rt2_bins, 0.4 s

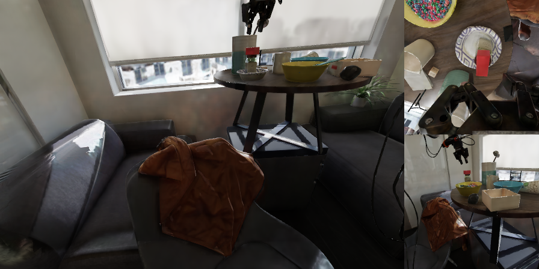R 747 -70 200, 25 -14 -96, 10 99 -12, 52. Camera 172 519 154, 78 -42 -47, -50 -86 -6

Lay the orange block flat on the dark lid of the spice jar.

0 128 128 128 128 128 128 98
